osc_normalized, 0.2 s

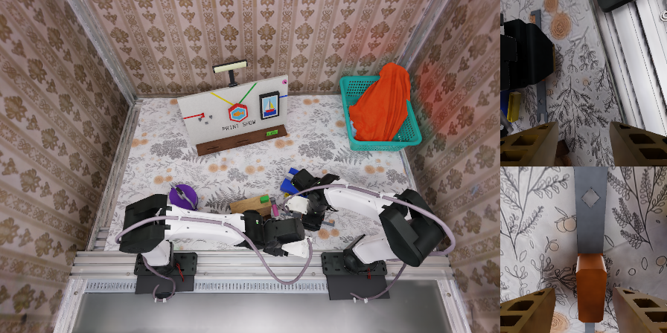R 150 -182 21, -1 0 -100, 96 -27 -1, 44. L 64 -89 92, 21 -44 -87, -90 26 -35, 38. Camera -165 4 949, 49 2 -87, 0 -100 -3

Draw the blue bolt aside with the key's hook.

[0.000, -0.003, 0.000, 0.000, 0.000, 0.000, 0.05, 0.000, 0.000, 0.000, 0.000, 0.000, 0.000, 0.17]
